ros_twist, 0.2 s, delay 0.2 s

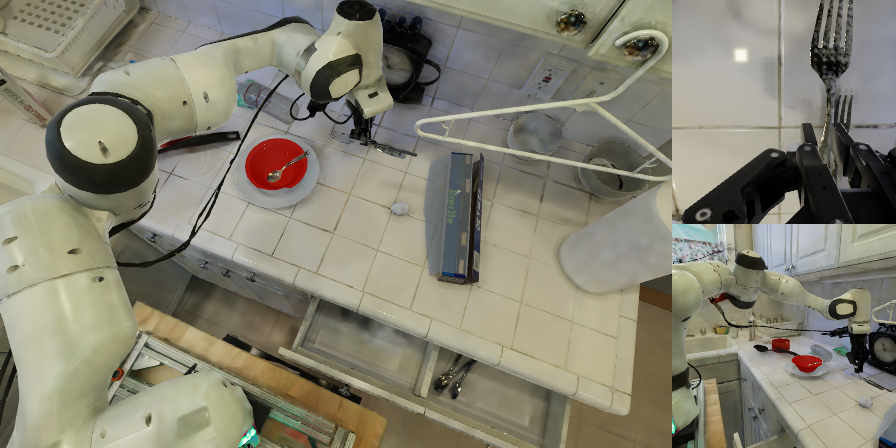R 698 -23 42, 0 -12 -99, 100 4 -1, 18. Camera 166 -173 811, 35 15 -93, 40 -92 0

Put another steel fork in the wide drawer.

twist: {linear: {x: -0.003, y: -0.003, z: -0.001}, angular: {x: 0.00, y: 0.00, z: 0.00}}
gripper: {position: 0.018}
